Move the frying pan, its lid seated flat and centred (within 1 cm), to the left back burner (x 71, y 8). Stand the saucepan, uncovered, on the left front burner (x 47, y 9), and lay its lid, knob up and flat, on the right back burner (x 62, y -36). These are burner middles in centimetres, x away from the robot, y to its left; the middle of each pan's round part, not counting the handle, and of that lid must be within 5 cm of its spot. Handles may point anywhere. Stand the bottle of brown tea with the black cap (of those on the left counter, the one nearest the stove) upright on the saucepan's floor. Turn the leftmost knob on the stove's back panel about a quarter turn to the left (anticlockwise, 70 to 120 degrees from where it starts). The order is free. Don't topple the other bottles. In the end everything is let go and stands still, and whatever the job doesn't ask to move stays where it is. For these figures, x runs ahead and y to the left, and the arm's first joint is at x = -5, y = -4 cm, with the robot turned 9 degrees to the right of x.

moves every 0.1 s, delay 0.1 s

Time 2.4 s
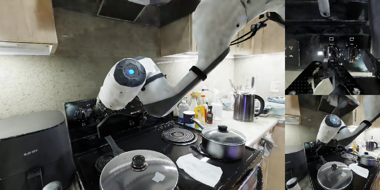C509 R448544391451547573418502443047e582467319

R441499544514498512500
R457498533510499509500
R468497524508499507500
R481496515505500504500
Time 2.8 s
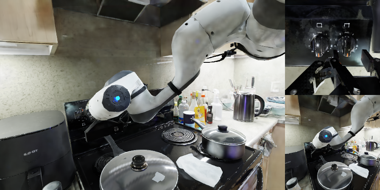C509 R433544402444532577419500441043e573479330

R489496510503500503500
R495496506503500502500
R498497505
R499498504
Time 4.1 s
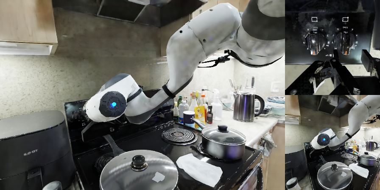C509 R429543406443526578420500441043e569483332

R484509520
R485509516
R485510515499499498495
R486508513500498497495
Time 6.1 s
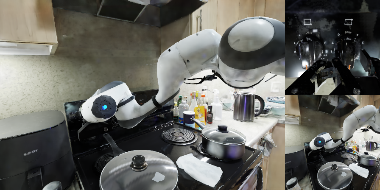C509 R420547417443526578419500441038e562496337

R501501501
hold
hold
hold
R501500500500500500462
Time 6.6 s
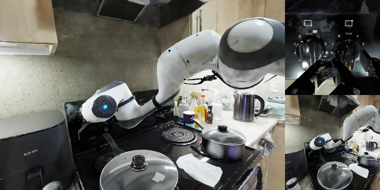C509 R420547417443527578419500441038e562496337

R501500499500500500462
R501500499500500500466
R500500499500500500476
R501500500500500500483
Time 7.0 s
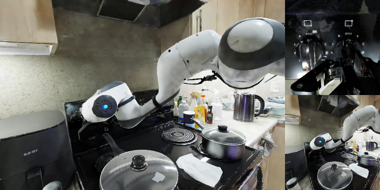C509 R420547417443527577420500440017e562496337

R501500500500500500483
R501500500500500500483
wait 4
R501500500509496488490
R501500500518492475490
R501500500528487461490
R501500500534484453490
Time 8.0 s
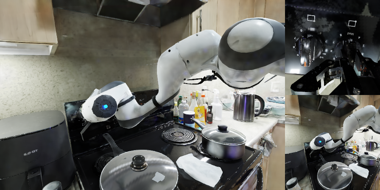C509 R420547417443527577424518437017e562496337

R501500500538482448490
R502500500540482446490
R502500500540482446490
R502500500539482447490
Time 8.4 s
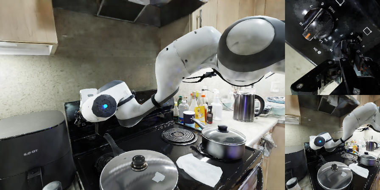C509 R420548417443528577460573444017e560495334

R502499500535484453490
R502499500531486458490
R502499500524489467490
R502499500519492475490
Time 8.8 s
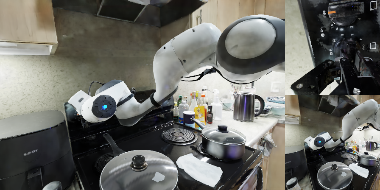C509 R420548417443528577509596472017e558495332

R502499500512495485519
R502499501507498492519
R502499501504499496519
R501498499502500498510
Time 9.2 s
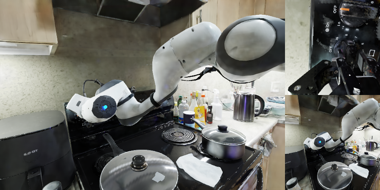C509 R420548417443528577526595485031e558494331

R499497497
R498497496
R499497496
R500496498
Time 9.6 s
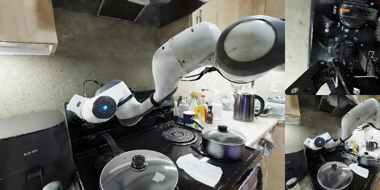C509 R420548417443528577528595486036e557494331

R501496499
R502497500
hold
hold
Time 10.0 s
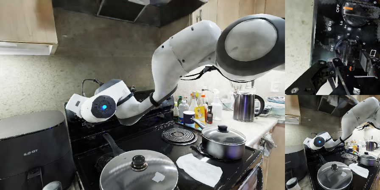C509 R420547417443527578528595487036e557494330

R501502499
R501502499
R501502499
R501502499
R501502499
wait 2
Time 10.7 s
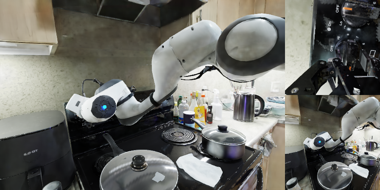C509 R420547417443527578528595487036e557494330

hold
hold
hold
R504497496
R507496492
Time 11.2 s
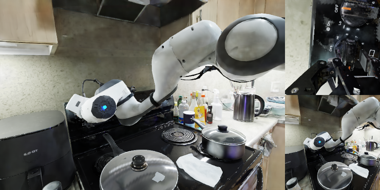C509 R420548416443528578528595486036e557493330

R516493481499501501505
R523490472499502501505
R529493471494508502507
R533498473488513504500
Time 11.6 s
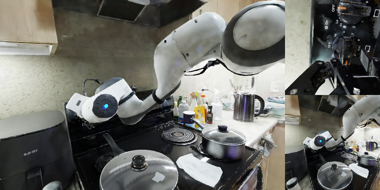C509 R423547412444529577526595483042e559489328

R534507480482520506505
R532514485477524507500
R530518489475526508500
R527520491474526508500
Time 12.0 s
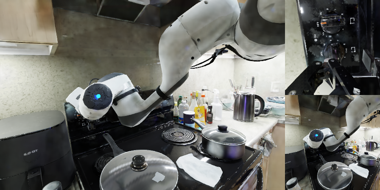C509 R433549407458541581513591460047e563481323

R525520492474525508505
R524519494473525508505
R524518495473525508506
R522517496473525509500
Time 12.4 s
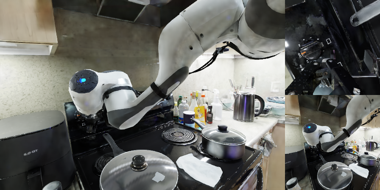C509 R442556404477561576490576436052e564480323

R519516496473525509500
R517515497473525510500
R515515498473526511505
R514517499472526511505
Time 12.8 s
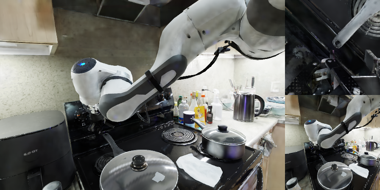C509 R451562401491579560464554424055e566480325

R513518499472526512506
R511519500472526512500
R509519500473525511500
R507518501474524511500
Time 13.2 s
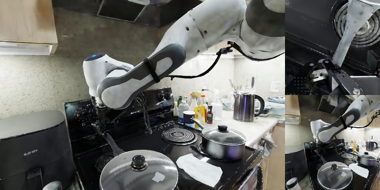C509 R459567399497593538438528426061e569480328

R504514501478520510500
R501511502481517509500
R497507503486512507500
R494504504490509506500
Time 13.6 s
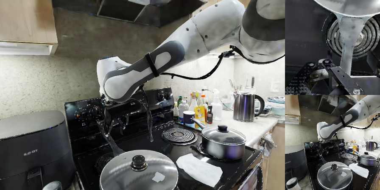C509 R465573397495599517421507439061e572481333

R491501505493505505500
R490499505496502504500
R490497506497501503500
R490497507498500503500
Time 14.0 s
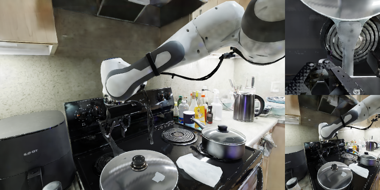C509 R465573397494599513419503442061e573482334

R490497507498500503500
R490497508498500503500
R492497508498500502500
R494498507
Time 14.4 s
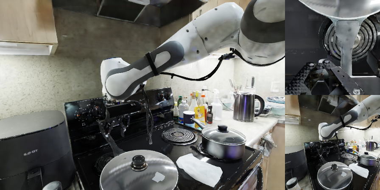C509 R464573397493599512418501443061e572483335

R496499505
R497500502
hold
hold
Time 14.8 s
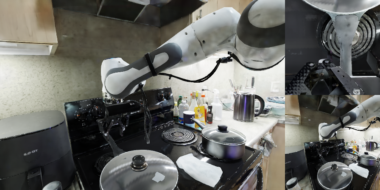C509 R462573398492599511418499443061e572485336

R502499500
R502499500
R502499500
R502499500
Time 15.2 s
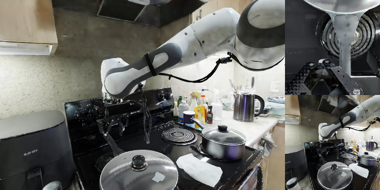C509 R462573398492599510418499442061e572485336

R502499500
R502499500
R502499500
R502499500
R502499500
R502499500
R502499500
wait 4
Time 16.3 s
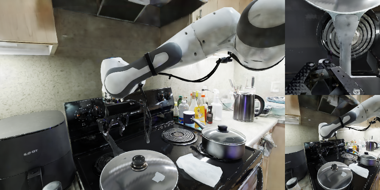C509 R462573398492599511419500442061e572485336

hold
hold
hold
hold
hold
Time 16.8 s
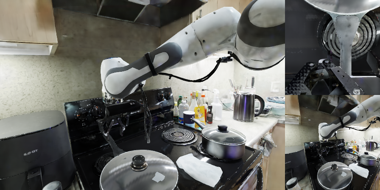C509 R463573398493599511419500442061e572484336

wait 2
R496514503501500502500
R494526505502500503500
R492533507503500503500
R492529505502501503500
R489527505502501503500
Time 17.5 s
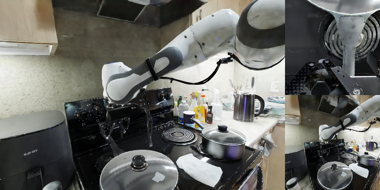C509 R464578399492599513419502441061e572485336

R488523505502502504500
R488521505502502504500
R488520504501502504500
R489518504501502504500
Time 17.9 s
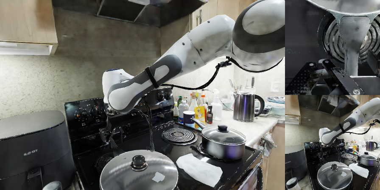C509 R463584400491598515419502441061e571486337

R489517504500501503500
R489516504500501503500
R489515503501501503500
R488515504501502504500
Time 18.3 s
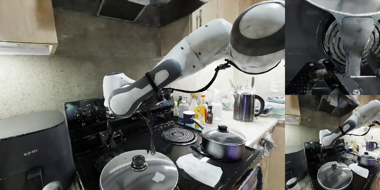C509 R463587401491598516419502441061e570488338

R489513503500502504500
R490510502500502503460
R490508502500502503460
R490506501500501503460
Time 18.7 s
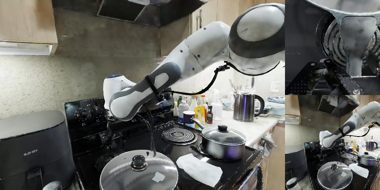C509 R462589401490598517419502441053e570489338

R490506501500501503460
R492507501500501502463
R493507502500502502469
R493507502499501502469
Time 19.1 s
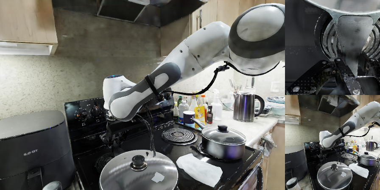C509 R461589401490598517419502441031e569489338

R493506501499501502469
R493506501
R493506501
R493506501
R493506501
R493506501
R493506501
R493506501
R493506501
R493506501
R493506501
R493506501
R493506501
R496505507499504502490
R499504513499508502490
R504501524499514502490
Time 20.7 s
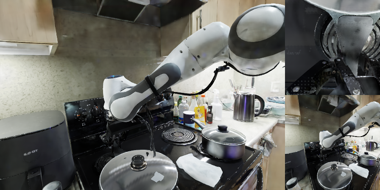C509 R462589402490598518417502444031e569489338

R507499533499519502490
R510498538499521501490
R511497540499522501490
R512498538498523500490
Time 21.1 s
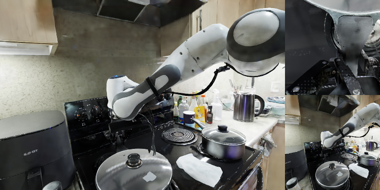C509 R465589410492598520409501458031e569490339

R512498536498523500490
R512497533498523501490
R511495534499524501490
R512493537500525502490
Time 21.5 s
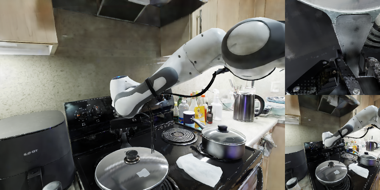C509 R472591419498598520402502481030e568493341

R511491541501526503490
R510488542501527503490
R509490538500527503490
R508496527499526503490
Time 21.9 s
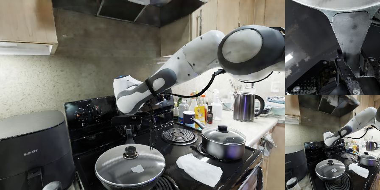C509 R478589428503597522400502502030e567496342

R506500520498525503490
R505500515498525503490
R506500512497525502490
R506500510497525502490
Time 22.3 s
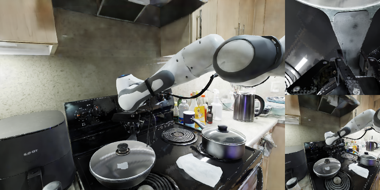C509 R482589435507597523403501526030e566499343

R505500508497524502490
R501500505497519503490
R501500503497518503490
R501500502497518503490
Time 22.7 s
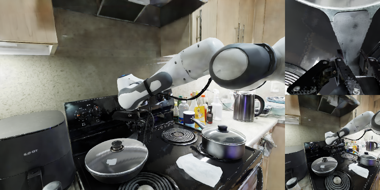C509 R486589439511597521412500547030e565503344

R501500501497517502490
R501500500497519502490
R501501499497521502490
R499502498497517502490
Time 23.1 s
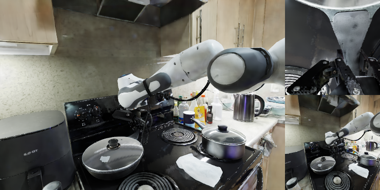C509 R488589440514597519419500559030e564504344

R496504498497511503490
R494504497497506503526
R494504497497504503526
R494504496497504503526
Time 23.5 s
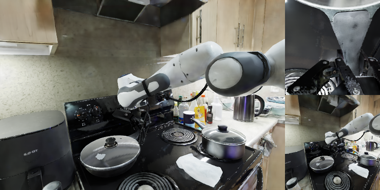C509 R489589440516597518425500566034e563506345

R494504496497502502517
R494503496497501502508
R495502495496501502500
R496501496497500501500
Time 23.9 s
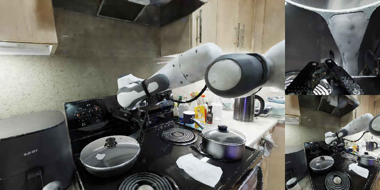C509 R488589440515597518427499568056e563507345

R499501497
R501500498
R502500498
R502499499
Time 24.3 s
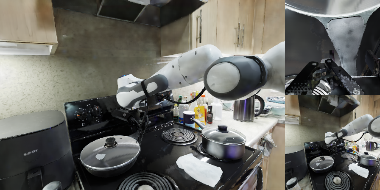C509 R487590440514598516428499569056e562508345

R502499499
hold
hold
hold
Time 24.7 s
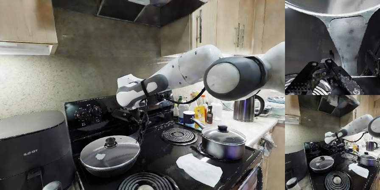C509 R487590440514598515427500568056e562509345

hold
R500494499
R499488498
R496471495
R494455492
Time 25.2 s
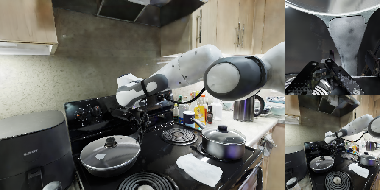C509 R487588440514598515427500568056e562508345

R499446489499497500505
R506442486499493500505
R524453483498484500505
R541465479497477499500
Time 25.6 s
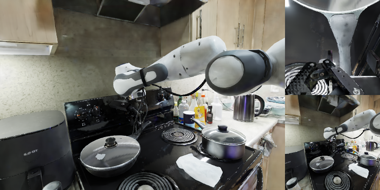C509 R486574438513598516424500564061e563503343

R560479474495470499500
R571487470494465499500
R579494462494462498500
R583504453493460497500
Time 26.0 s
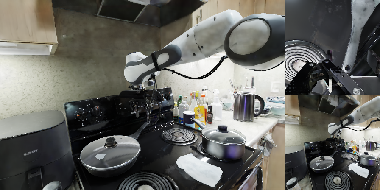C509 R498562439508598517408501540062e574486339

R584512445493459496505
R583516443493459496505
R580510447495459497505
R576499454497459499500
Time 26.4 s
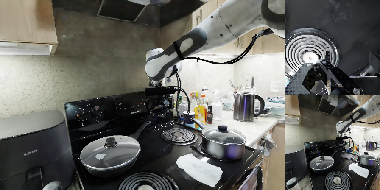C509 R521563430505599511400505500067e589470330

R574491459498459500500
R572488462499459500500
R571489464500459500500
R569490466500459500500
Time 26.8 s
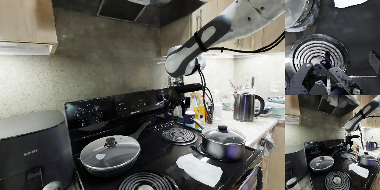C509 R544562422502600505409504459068e599461319

R569491467500459500505
R569490470500459499505
R566491472500462499505
R562491472500464499500
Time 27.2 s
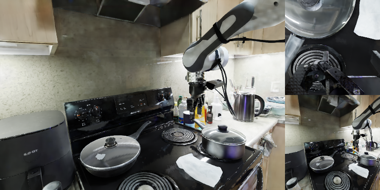C509 R564559415499600502434501425073e604456307

R552492474500469499500
R544492476500473499500
R531494481500481499500
R521495485501486499500
